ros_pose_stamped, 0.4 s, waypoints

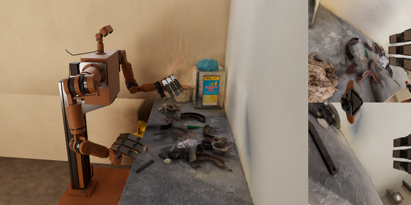R 322 -426 119, 92 -1 -39, 0 100 -2, 114, tips -129 -30 147, -226 -162 111, -204 -195 108, -175 -220 96. L 427 365 161, 36 -13 -92, 80 -47 37, 115, tips -132 40 142, -207 170 113, -182 201 110, -153 225 99. Camera 511 -1715 871, -9 93 -34, 99 10 0
right_pose: {position: {x: 0.3218, y: -0.4264, z: 0.1187}, orientation: {x: -0.004, y: 0.833, z: -0.009, w: 0.553}}
right_gripper: {position: 0.1140}
right_thumb: {thumb_x: -0.1289, thumb_y: -0.0300, thumb_z: 0.1473}
right_index: {index_x: -0.2264, index_y: -0.1622, index_z: 0.1111}
right_middle: {middle_x: -0.2040, middle_y: -0.1950, middle_z: 0.1079}
right_ring: {ring_x: -0.1750, ring_y: -0.2202, ring_z: 0.0960}
left_pose: {position: {x: 0.4266, y: 0.3645, z: 0.1611}, orientation: {x: 0.849, y: 0.491, z: 0.127, w: 0.147}}
left_gripper: {position: 0.1145}
left_thumb: {thumb_x: -0.1321, thumb_y: 0.0400, thumb_z: 0.1420}
left_index: {index_x: -0.2066, index_y: 0.1700, index_z: 0.1127}
left_middle: {middle_x: -0.1824, middle_y: 0.2010, middle_z: 0.1104}
left_ring: {ring_x: -0.1532, ring_y: 0.2252, ring_z: 0.0991}

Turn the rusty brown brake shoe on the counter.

right_pose: {position: {x: 0.3218, y: -0.4254, z: 0.1167}, orientation: {x: -0.004, y: 0.833, z: -0.009, w: 0.553}}
right_ring: {ring_x: -0.1749, ring_y: -0.2201, ring_z: 0.0961}
left_pose: {position: {x: 0.4291, y: 0.3391, z: 0.1651}, orientation: {x: 0.795, y: 0.584, z: -0.055, w: 0.154}}
left_gripper: {position: 0.1137}
left_thumb: {thumb_x: -0.1318, thumb_y: 0.0398, thumb_z: 0.1421}
left_index: {index_x: -0.2058, index_y: 0.1694, index_z: 0.1133}
left_middle: {middle_x: -0.1819, middle_y: 0.2007, middle_z: 0.1108}
